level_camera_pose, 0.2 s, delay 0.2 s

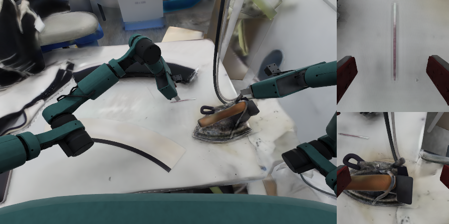R 274 392 336, -22 82 53, 93 1 37, 86. L 22 538 441, 42 91 9, 20 0 -98, 62. Base. Head 0 58. Camera 607, -1 85 53, 100 2 0
R568598334478582553593501537086 L505634360542591509520500402062 B500500500 E500500

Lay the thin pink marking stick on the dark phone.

R569598334478582553593501537086 L506634361542590509519501402060
